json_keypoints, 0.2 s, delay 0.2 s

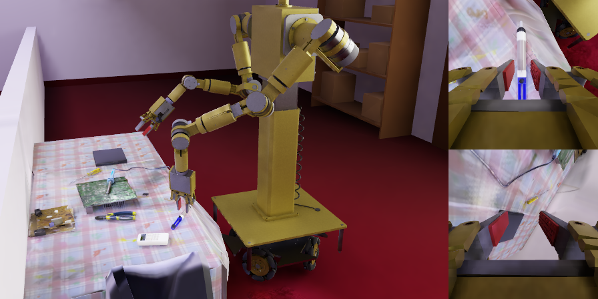R 558 -424 190, 72 -2 -69, 64 41 65, 51. L 509 203 53, -10 -36 -93, -79 59 -14, 28. Base. Camera 916 1824 907, -32 -88 -34, -94 34 0
{"right": {"points": [470.8, -421.9, 272.4, 535.0, -439.0, 166.5, 580.0, -409.9, 212.6]}, "left": {"points": [520.9, 245.6, 164.1, 490.4, 217.0, 49.1, 528.2, 188.7, 56.0]}, "base": [0.0, 0.0, 0.000]}

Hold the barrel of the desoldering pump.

{"right": {"points": [470.7, -423.6, 272.4, 534.6, -441.3, 166.2, 580.0, -411.6, 212.5]}, "left": {"points": [519.3, 249.3, 161.0, 486.8, 215.3, 47.9, 525.6, 186.5, 56.1]}}
